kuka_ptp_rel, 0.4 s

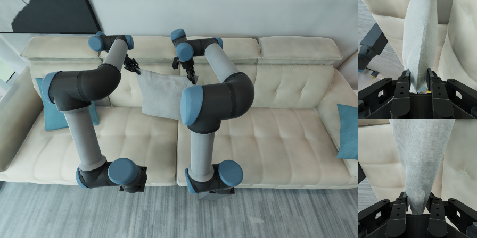R joints -170 -68 80 -87 -108 -73, 559 -94 782, -18 -35 -92, 98 -10 -15, 24. L joints 185 -54 65 -69 -135 287, 630 262 784, -31 -74 -60, 94 -12 -33, 24. Camera -158 -14 1501, 51 1 -86, 2 -100 0

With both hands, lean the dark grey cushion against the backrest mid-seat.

R: PTP_REL {A1 -0.11, A2 0.46, A3 -0.55, A4 -0.07, A5 -0.01, A6 -0.69}
R: GRIP(0.1)
L: PTP_REL {A1 -0.04, A2 0.17, A3 -0.02, A4 -0.59, A5 -0.13, A6 -0.71}
L: GRIP(0.0)
